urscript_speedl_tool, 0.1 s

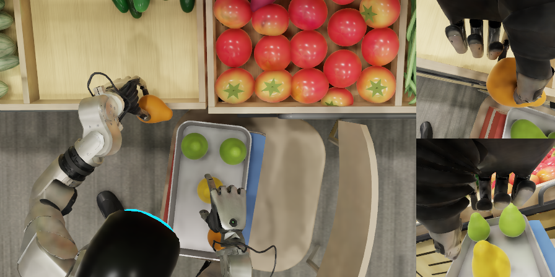R -112 1145 -194, -51 85 10, -11 5 -99, 63, tips -14 -71 143, -14 -151 138, 5 -90 99, 16 -92 90, 31 -98 80. L -248 1137 -8, 41 73 -55, -17 65 74, 52, tips -20 75 139, -19 142 134, -3 95 93, 11 99 86, 25 101 78. Camera 1457, -10 99 -6, 100 10 0

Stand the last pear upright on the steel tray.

speedl(in_tool([-0.013, -0.006, -0.023, 0.03, -0.04, -0.19]), a=5) # right
rq_move(21) # right
set_thumb([0.000, 0.000, 0.000]) # right
set_index([0.000, 0.000, 0.000]) # right
set_middle([0.000, 0.000, 0.000]) # right
set_ring([0.000, 0.000, 0.000]) # right
set_little([0.000, 0.000, 0.000]) # right
speedl(in_tool([-0.005, -0.049, 0.030, 0.21, -0.25, 0.16]), a=5) # left
rq_move(94) # left
set_thumb([0.000, 0.000, 0.000]) # left
set_index([0.000, 0.000, 0.000]) # left
set_middle([0.000, 0.000, 0.000]) # left
set_ring([0.000, 0.000, 0.000]) # left
set_little([0.000, 0.000, 0.000]) # left
